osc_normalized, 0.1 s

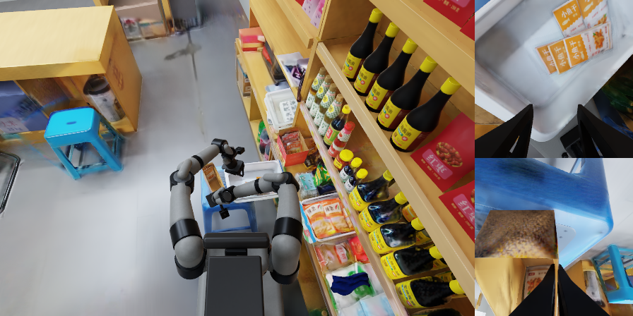R 386 128 68, 43 22 -87, -46 89 0, 2. L 471 -1 169, -6 -36 -93, -43 -83 35, 44. Camera -197 -15 1306, 56 2 -83, 0 -100 -2

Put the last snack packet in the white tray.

[0.000, 0.000, 0.000, 0.000, 0.000, 0.000, 1.00, 0.025, 0.086, 0.014, 0.078, -0.055, -0.066, 0.01]
